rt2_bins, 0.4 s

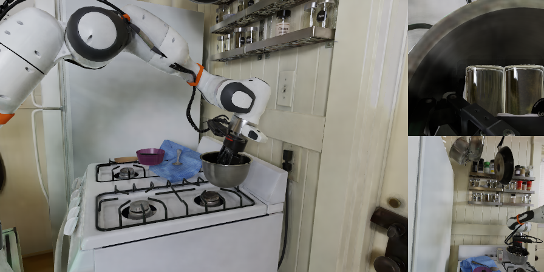R 634 -77 71, -26 22 -94, 52 85 6, 85. Camera 74 -656 361, 63 75 -18, 77 -64 4

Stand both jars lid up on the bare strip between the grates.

0 125 129 164 107 102 127 124
